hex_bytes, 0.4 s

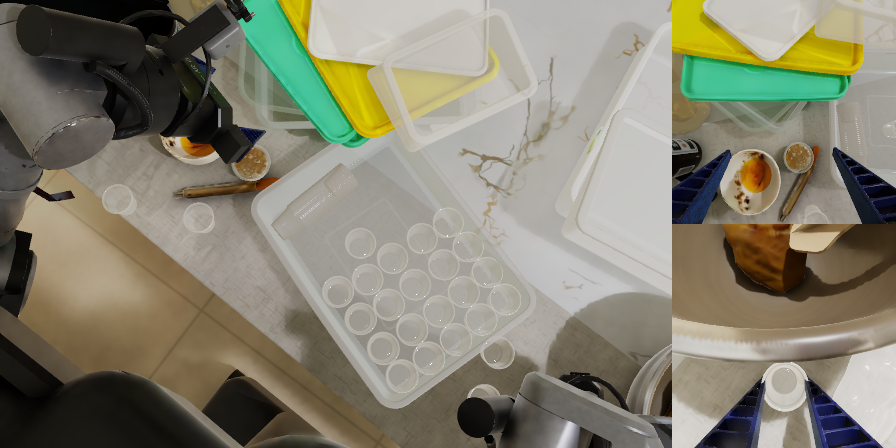R 328 784 -88, 58 82 -3, -4 0 -100, 40. L -125 655 306, 44 82 36, 62 2 -79, 103. Camera 821, 0 97 22, 100 0 0

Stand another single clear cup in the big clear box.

8A680170E7FE802801A51800800800800800800000
